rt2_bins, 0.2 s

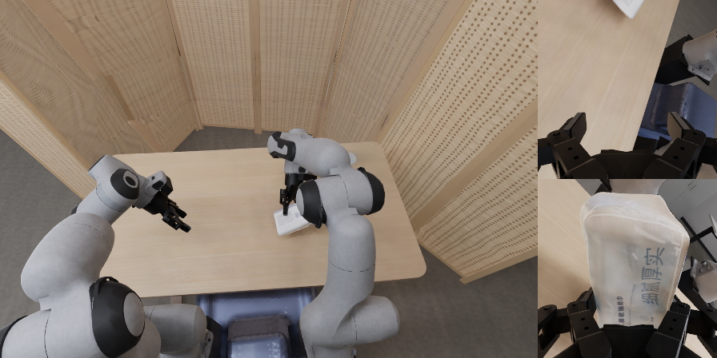R 421 -148 113, -85 11 -52, -31 69 66, 64. L 330 230 258, -22 -58 -78, -79 -36 49, 85. Camera -83 -39 1175, 53 -2 -85, -4 -100 0

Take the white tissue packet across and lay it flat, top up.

0 123 144 128 153 133 115 188 129 125 122 111 142 145 0
